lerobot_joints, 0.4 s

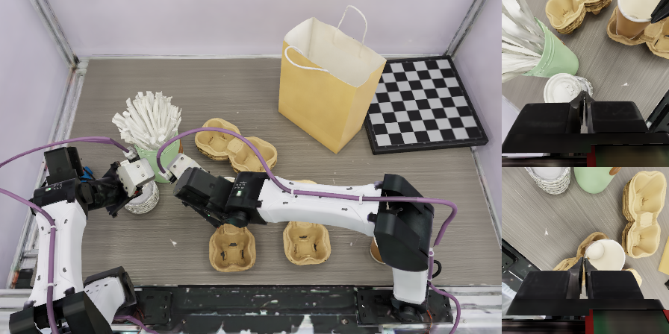R joints 71 109 87 -36 21 11, 192 111 121, 49 38 -79, 76 -62 17, 4. L joints 18 55 38 -47 45 73, 230 279 125, 52 -58 -63, -84 -49 -24, 3. Camera -176 23 951, 49 0 -87, 0 -100 -1
{"right_j1.pos": 71.3, "right_j2.pos": 108.9, "right_j3.pos": 87.4, "right_j4.pos": -35.6, "right_j5.pos": 20.6, "right_j6.pos": 11.5, "right_grip.pos": 4, "left_j1.pos": 18.4, "left_j2.pos": 55.1, "left_j3.pos": 38.1, "left_j4.pos": -46.6, "left_j5.pos": 45.2, "left_j6.pos": 73.2, "left_grip.pos": 3}

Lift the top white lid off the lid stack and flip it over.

{"right_j1.pos": 71.0, "right_j2.pos": 109.1, "right_j3.pos": 86.8, "right_j4.pos": -35.0, "right_j5.pos": 20.6, "right_j6.pos": 11.4, "right_grip.pos": 1, "left_j1.pos": 18.4, "left_j2.pos": 55.1, "left_j3.pos": 38.1, "left_j4.pos": -46.6, "left_j5.pos": 45.2, "left_j6.pos": 73.2, "left_grip.pos": 1}
